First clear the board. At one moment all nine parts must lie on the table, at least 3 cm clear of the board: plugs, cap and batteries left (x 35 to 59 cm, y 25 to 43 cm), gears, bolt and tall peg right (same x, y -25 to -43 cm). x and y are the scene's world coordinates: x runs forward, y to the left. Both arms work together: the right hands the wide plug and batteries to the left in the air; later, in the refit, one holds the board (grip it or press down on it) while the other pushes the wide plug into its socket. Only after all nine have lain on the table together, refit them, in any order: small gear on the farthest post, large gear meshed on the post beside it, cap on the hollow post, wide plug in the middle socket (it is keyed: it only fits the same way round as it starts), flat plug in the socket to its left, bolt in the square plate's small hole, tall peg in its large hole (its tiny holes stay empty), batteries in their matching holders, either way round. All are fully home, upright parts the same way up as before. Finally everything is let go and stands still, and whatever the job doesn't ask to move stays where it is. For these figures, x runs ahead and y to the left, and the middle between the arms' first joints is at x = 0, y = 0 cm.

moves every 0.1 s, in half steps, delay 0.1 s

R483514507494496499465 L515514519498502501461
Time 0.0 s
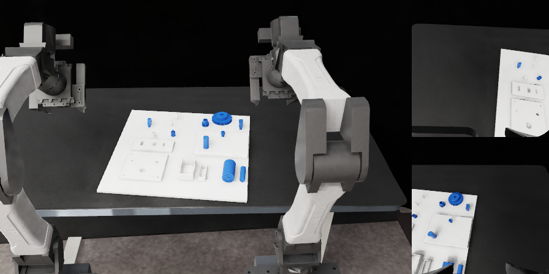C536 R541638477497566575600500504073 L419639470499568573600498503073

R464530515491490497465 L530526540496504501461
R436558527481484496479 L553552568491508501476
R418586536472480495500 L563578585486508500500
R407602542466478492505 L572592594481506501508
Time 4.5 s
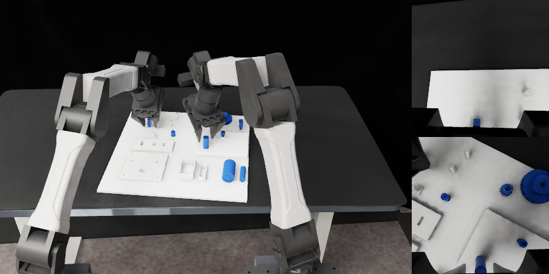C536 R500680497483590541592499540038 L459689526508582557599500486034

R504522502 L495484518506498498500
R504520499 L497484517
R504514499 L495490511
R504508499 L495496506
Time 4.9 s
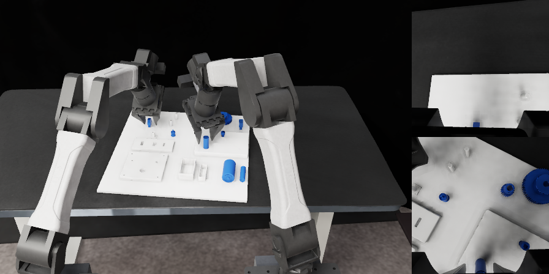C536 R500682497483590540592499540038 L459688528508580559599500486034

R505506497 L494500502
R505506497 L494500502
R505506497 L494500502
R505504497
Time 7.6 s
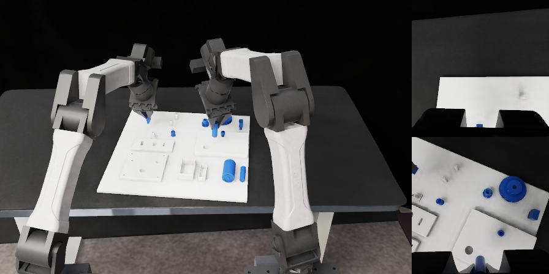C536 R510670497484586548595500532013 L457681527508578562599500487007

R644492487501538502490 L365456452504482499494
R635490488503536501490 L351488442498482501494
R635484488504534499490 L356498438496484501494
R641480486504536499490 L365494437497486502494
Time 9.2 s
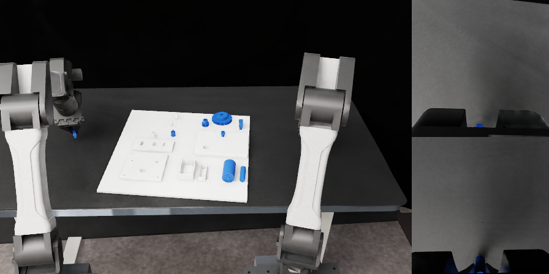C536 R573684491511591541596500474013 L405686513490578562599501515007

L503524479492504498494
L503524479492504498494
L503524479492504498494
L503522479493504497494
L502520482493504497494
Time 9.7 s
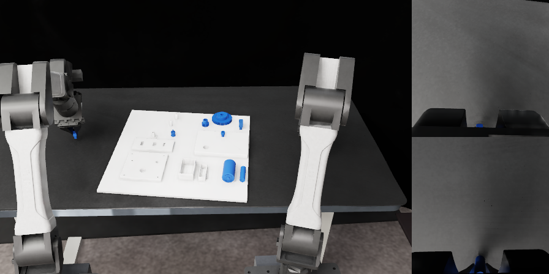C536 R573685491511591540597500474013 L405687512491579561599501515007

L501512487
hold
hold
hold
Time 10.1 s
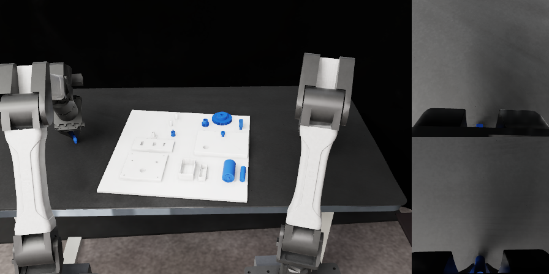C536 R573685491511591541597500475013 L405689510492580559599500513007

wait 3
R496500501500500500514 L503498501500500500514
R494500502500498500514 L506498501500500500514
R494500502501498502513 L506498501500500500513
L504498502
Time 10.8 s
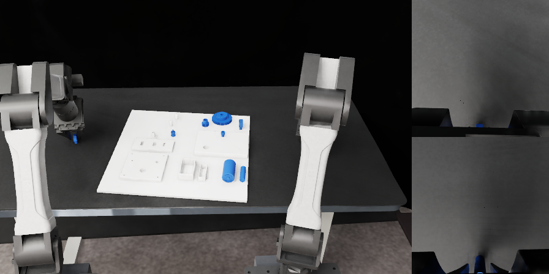C536 R573685491511591541597500475028 L405689510492580559599500513022

L504496502
L504496502
R496452505512500497500 L507452507511502502500
R498404508524500493500 L510408515519502504500
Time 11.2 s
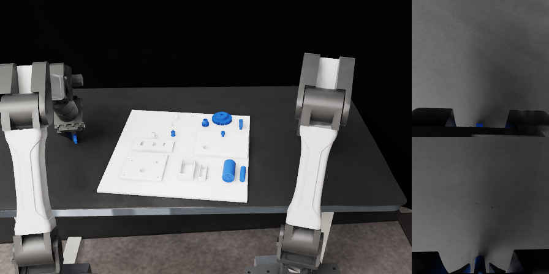C536 R573685491511591541597500475026 L405689510493580559599500513019

R498394511529500492500 L523402513519504504500
R497396514527500494500 L535400512519506504500
R454432532522490497500 L591426513512518504500
R412464553518480498500 L640452511502528503500
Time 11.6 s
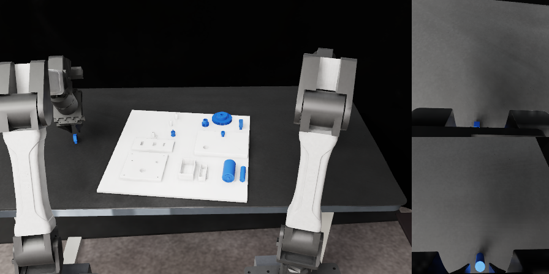C536 R573674492513585550597499476026 L408682510493578562599500511019

R375476573521472498500 L673464512498536501500
R366482580519472499500 L677460525501536502500
R369490582517474500526 L667466531503534501511
R375494586516476501526 L662484525498532501511
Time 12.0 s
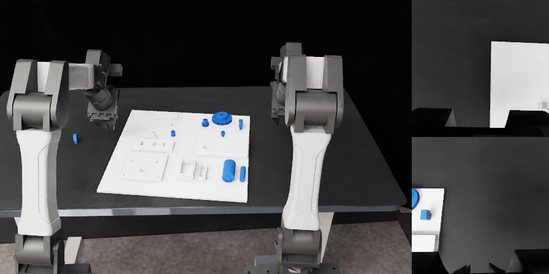C536 R552672503503580560600500495032 L435679509506581558599500489023

R380488587518476502513 L652496517496530501500
R383480587520478501500 L647496516497528502500
R396480578518480502500 L629488518500524500500
R403482571516482501500 L614484521502522499500
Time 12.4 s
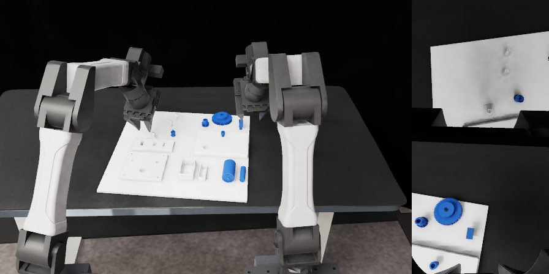C536 R531674514492576565599500511052 L460681509515585550596500471030

R424492559513486501500 L588482519503516498500
R438500552513488501500 L573484518503512498500
R459504540510492500500 L548486513503508498500
R473504531507494500500 L532488515505504497500
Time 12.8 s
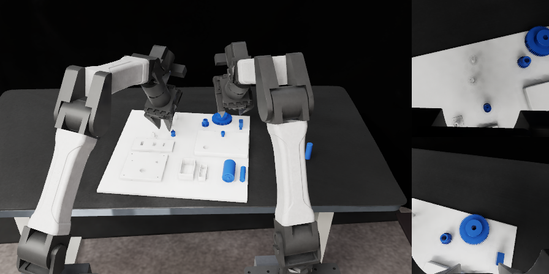C536 R519676522486572568598500520052 L472681510518586547593500463030

R483494524506496501500 L520488511505502497500
R489484522508498502500 L517488510
R490478521508498502500 L517488510
R491478518506498501500 L517488510
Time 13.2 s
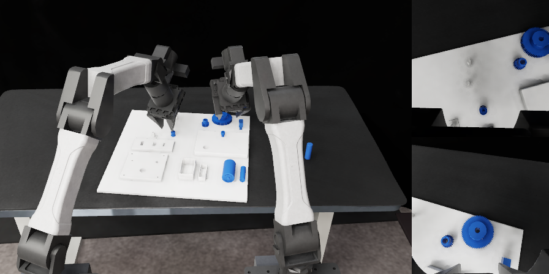C536 R517678523486572568598500521052 L474681511519586547593500463030

R491482516 L516488509
R491480516 L512492504
R492486510 L507498500
R493496505
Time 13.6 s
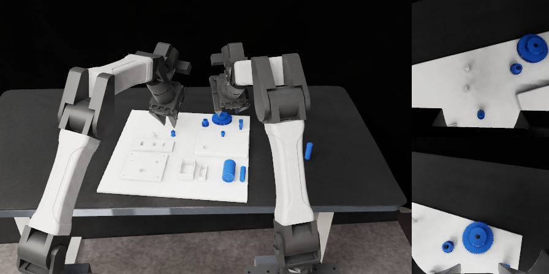C536 R517676525485570570598499521052 L475679512520585549592500462030

R496504501
R497504499
hold
hold
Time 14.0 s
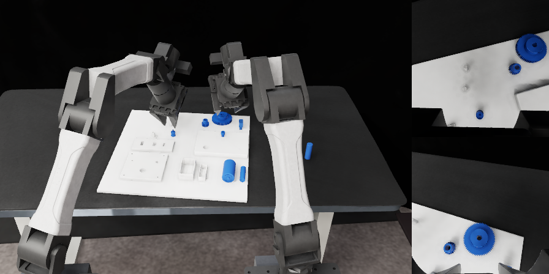C536 R516676525485571569598499522052 L476679512520585549592500462030

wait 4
R500506514503502501500
R500514529
R498524543 L503514508
R495530549 L506526515503500501500
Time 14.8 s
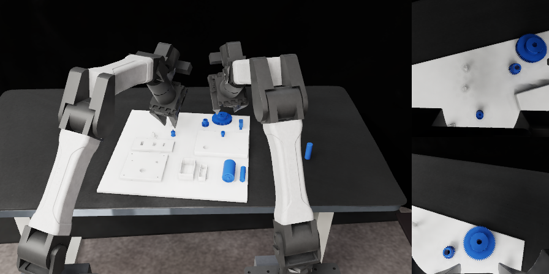C536 R516677528485570570598499522052 L476679512520585548592500462030

R497528546 L509536520
R498526540 L509534520
R502524528 L507528514
R504524519 L506520513
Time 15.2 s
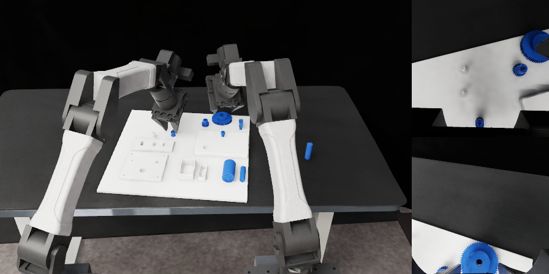C536 R514682536485570570598499522052 L476686514520586548592500462030

R506524508 L506510513503500501500
R506522508 L504508509
R506514508 L503506508
R506510505 L503502505
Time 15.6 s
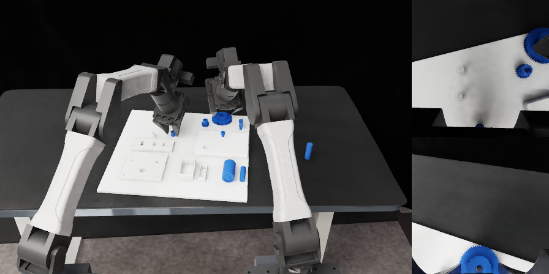C536 R514685537485570570598499522052 L477689515520586548592500462030

R508506504 L503494505
R508504504 L503496505
R507504503 L503494505
R505504504 L503496505
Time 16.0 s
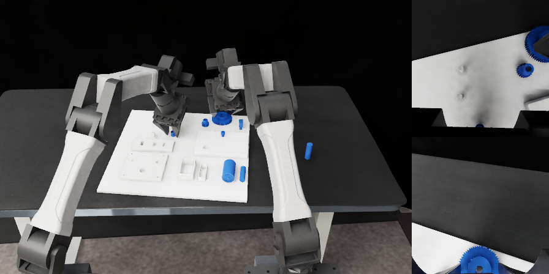C536 R514685537485570570598499522052 L477690515520586547592500462030

R504508499 L503494505
R503508498 L503496505
R503508498 L503496505
R502510496 L501498504
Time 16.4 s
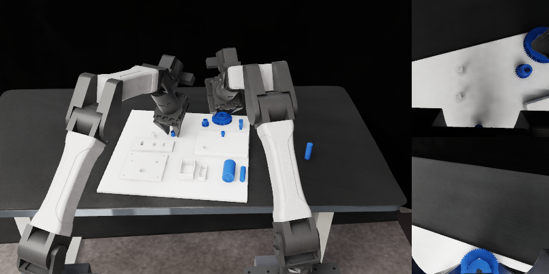C536 R514685538485569571598499522052 L477689515520586548592500461030

R502510496
R502508496
R502508496
R502506496
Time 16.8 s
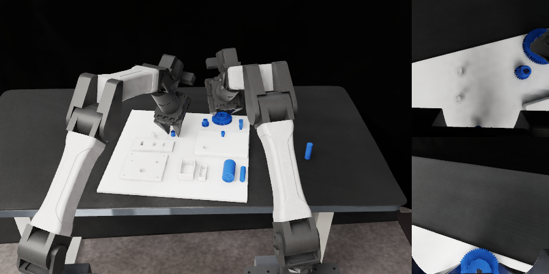C536 R514685538485569571598499522052 L478689515520585548592500461030

R499506496
R499506496
R502504496
hold
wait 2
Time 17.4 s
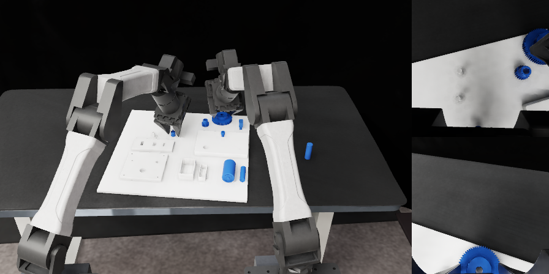C536 R514686537485570570598499522052 L478689515520585548592500461030

hold
L496500501500500500470
L492500503500498500470
L492500503500498500485
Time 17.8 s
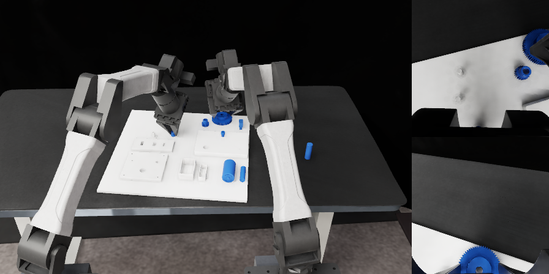C536 R514686537485570570598499522052 L478689515520585548592500461013

L494500502500500500490
R498498501500500500464 L496500501500500500490
R498498501500500500464 L497500499500500500490
R498498501500500500480 L496460501505498497490
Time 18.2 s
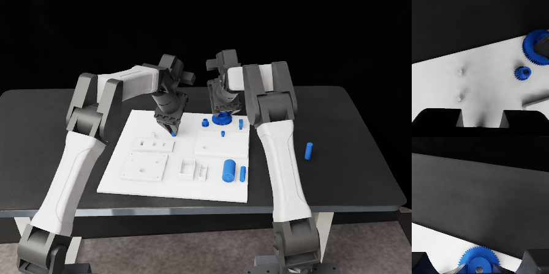C536 R514686537485570570598499522034 L478689516520585549592500461011

R498498501500500500487 L493420505513498494490
R498498501500500500487 L477402499514496493490
R501498502500500500487 L461384493517492493490
R501458504507500503490 L414398488515482494490
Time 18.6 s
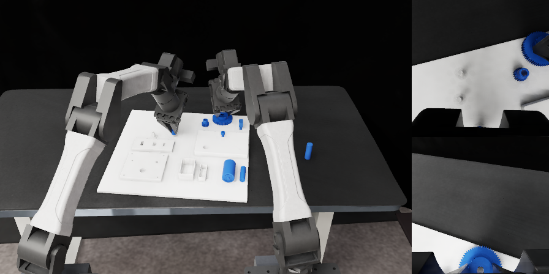C536 R514686537485570570598499522030 L477686515521584550592500461011

R500420507515500504490 L373430488509474496490
R513398501517504503490 L338470482502466499490
R527376496519506504490 L324496477496462501490
R571384483517514503490 L328500472494462499490
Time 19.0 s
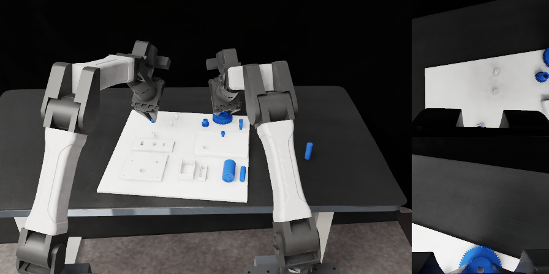C536 R514684537485569571598499522030 L459678516516581557596500473011

R611406475512522504490 L335490472497464499490
R653440468507530503490 L347478474502466499490
R670466469504534502490 L355474476502466499490
R665476465503534501490 L358472473502468499490
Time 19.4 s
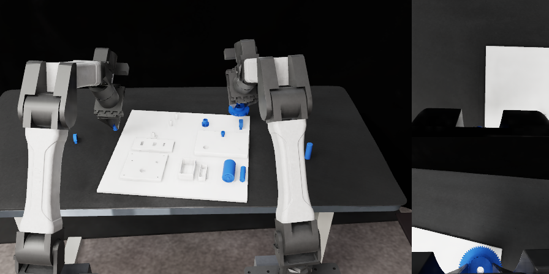C536 R530676533492568573599499512030 L432682514504583555600500493011

R655472464506532501490 L356472470502468499490
R634462469507528500490 L356474467502468499490
R621456475507526500490 L358472466502468499490
R600474480510522500490 L382486469502474499490
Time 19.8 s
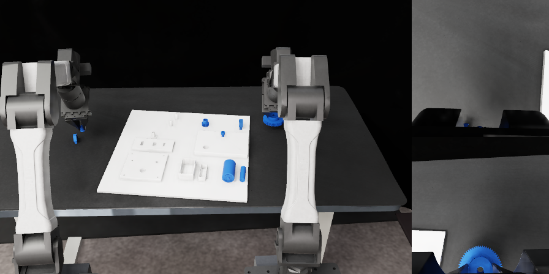C536 R555680527505571570600499494030 L408682512494584554599500511011

R584496481509518499490 L405502471500480500490
R555514484504512499490 L444520478500488500490
R534522489503508501490 L472540480496494498490
R519518496 L490552475491498497490
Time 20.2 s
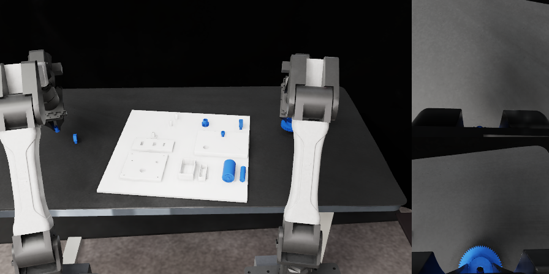C536 R566683524511570571599499486030 L392682511487582556597500523011

R513524494498502501490 L498556472488500496490
R512528492 L498556472486500497490
R513528494 L498550472488498496490
R514520495 L497538475489500498490
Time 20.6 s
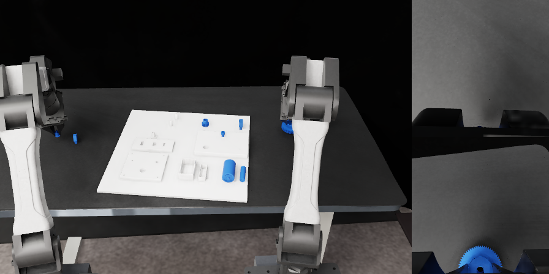C536 R567686524511569571599499485030 L392687511487583554597500523011

R514512493 L497528475491500497490
R515508494 L497524475492500498490
R515506494 L496522476493500497490
R514506495 L496522476493500497490
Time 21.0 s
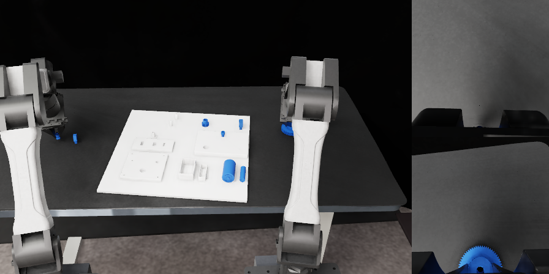C536 R567687524511569571599499485030 L392688511487583554597500523011

R515506494 L497522475492500498490
R513506494 L497516478493498497490
R507504495 L498508487
L499504491
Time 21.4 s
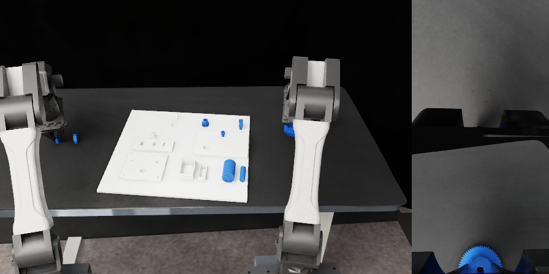C536 R569688524512570571599499484030 L391691509487585551597500523011

L501500497
L501500497
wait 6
R496500501497500499514 L503498498498502501514
R493500500497498499514 L507498500498502501514
